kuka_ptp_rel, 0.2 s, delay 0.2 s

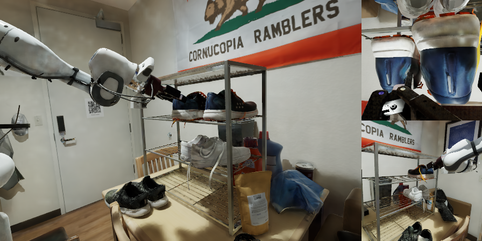R joints -22 -21 12 -140 12 181 -8, 605 -122 509, 86 -20 -46, 23 97 0, 86. Camera 110 -657 514, 67 73 -12, 73 -68 -6

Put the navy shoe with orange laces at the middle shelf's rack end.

PTP_REL {A1 -0.01, A2 0.06, A3 0.00, A4 0.12, A5 0.05, A6 -0.04, A7 -0.06}
GRIP(86.8)
